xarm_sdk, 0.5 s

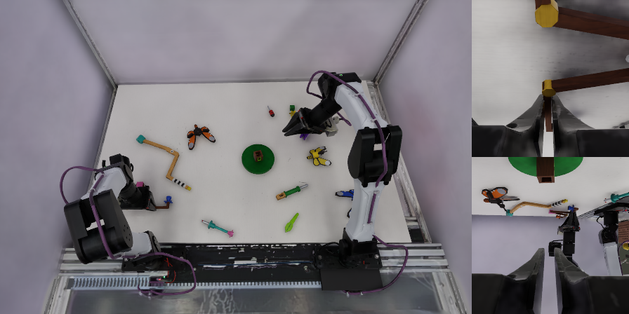R 378 -137 165, -14 59 -80, -98 -21 1, 12. L 172 339 18, -7 2 -100, 100 1 -7, 7. Camera -150 17 968, 48 2 -88, -1 -100 -3
right.set_servo_cartesian([378.0, -137.1, 165.4, 178.9, 37.3, -78.8])
right.set_gripper_position(121)
left.set_servo_cartesian([171.8, 339.2, 18.3, -176.2, -0.9, 90.3])
left.set_gripper_position(67)

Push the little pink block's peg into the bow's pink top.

right.set_servo_cartesian([377.8, -137.0, 165.4, 178.9, 37.3, -78.8])
right.set_gripper_position(117)
left.set_servo_cartesian([172.3, 339.4, 18.0, -176.4, -1.0, 90.2])
left.set_gripper_position(176)
